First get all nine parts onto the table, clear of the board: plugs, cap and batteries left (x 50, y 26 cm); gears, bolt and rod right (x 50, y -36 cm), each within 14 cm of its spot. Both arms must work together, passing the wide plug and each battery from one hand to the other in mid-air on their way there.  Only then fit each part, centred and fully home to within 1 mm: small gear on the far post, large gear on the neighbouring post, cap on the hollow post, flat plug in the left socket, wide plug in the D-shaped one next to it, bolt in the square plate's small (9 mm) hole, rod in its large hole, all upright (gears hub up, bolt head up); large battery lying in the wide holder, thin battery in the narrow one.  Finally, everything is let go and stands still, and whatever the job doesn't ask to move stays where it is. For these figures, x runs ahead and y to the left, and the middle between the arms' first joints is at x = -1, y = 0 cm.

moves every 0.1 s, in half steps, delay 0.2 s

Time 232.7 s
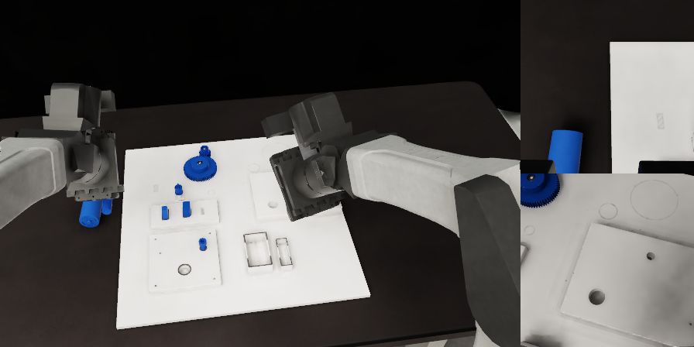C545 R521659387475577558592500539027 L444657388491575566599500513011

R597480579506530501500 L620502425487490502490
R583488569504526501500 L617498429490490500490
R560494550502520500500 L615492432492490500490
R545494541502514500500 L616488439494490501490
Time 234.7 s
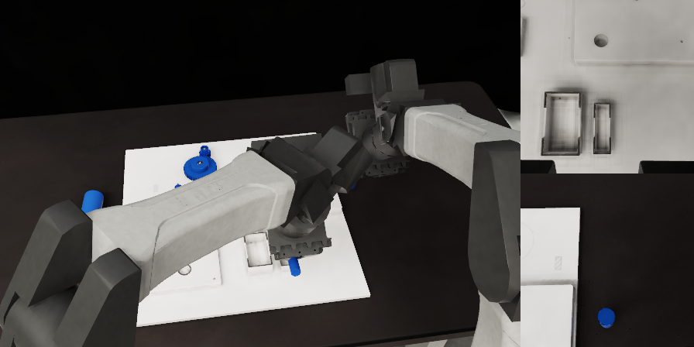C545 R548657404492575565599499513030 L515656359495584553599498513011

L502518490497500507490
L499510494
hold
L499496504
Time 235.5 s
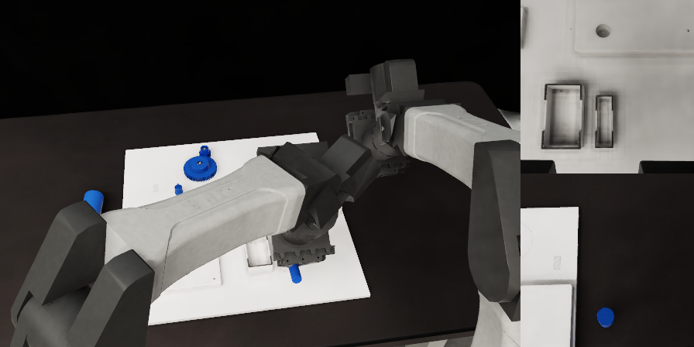C545 R548657404492575565599499512030 L515658358491585552599502514011

L495510528
L489520557
L489520559
L481522566
L486518562
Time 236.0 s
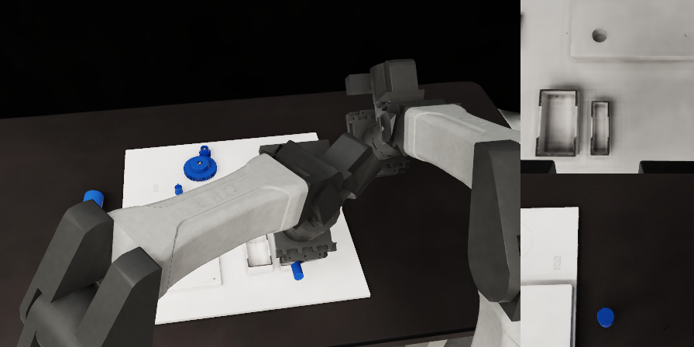C545 R548657404492575565599499512030 L516659361490585552599502514011

L499512561503506494490
L503510549501506494490
L505516536501506494490
L507518526499508494490
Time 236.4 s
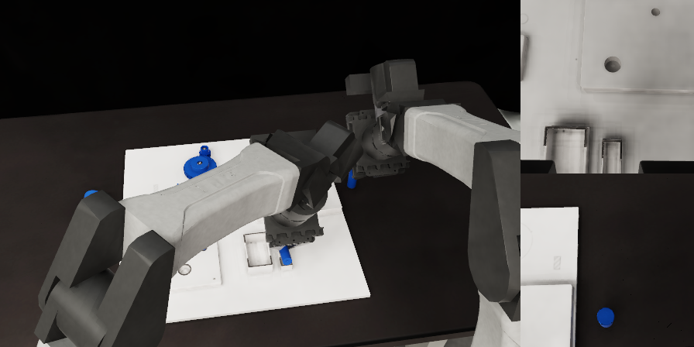C545 R548657404492575565599499512030 L512663369487585552598504517011

L509520518499508494490
L509522516500508492490
L509522516500506492490
L506526513499506494490
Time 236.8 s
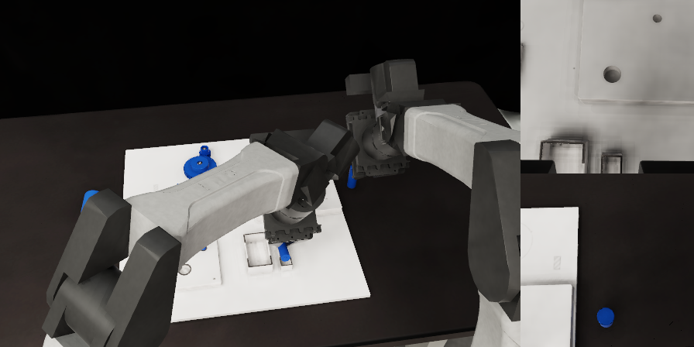C545 R548657404492575565599499512030 L512665372487585552599505516011

L502528509497506495490
L501532506497506495490
L499534504496506497490
L497534504494506497490
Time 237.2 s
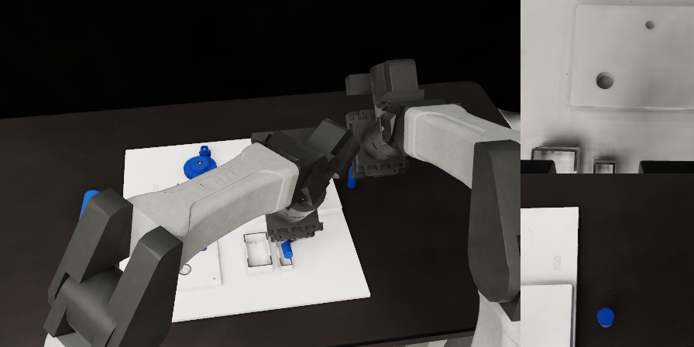C545 R548657404492575565599499512030 L513665373489584553599503516011

L498528502494506497490
L498526502494506497490
L498524502494506497490
L498524502494506497490
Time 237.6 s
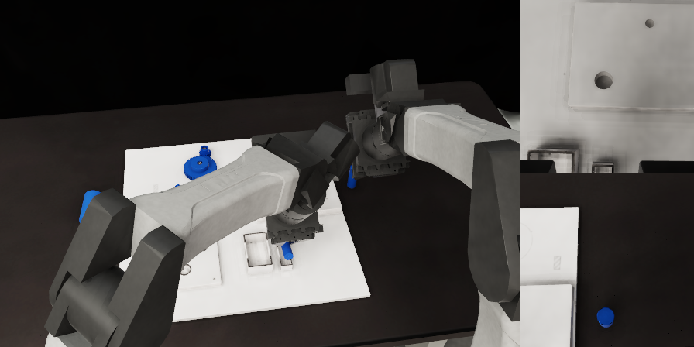C545 R548657404492575565599499512030 L513666374489584554599503516011

L498524502494506497490
L496522501496504497490
L498516500
L502506498
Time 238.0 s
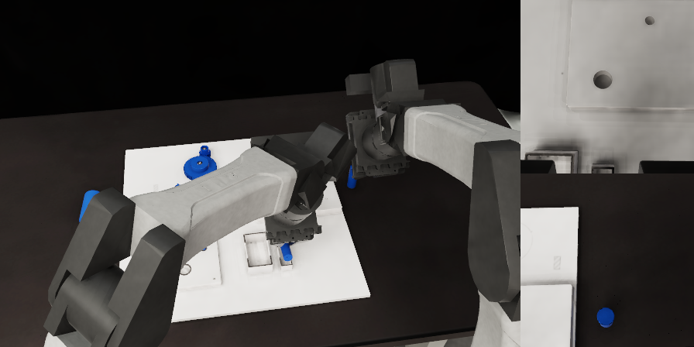C545 R548657404492575565599499512030 L513667374490584553599502515011

hold
L502496500
L500496500
L500496500
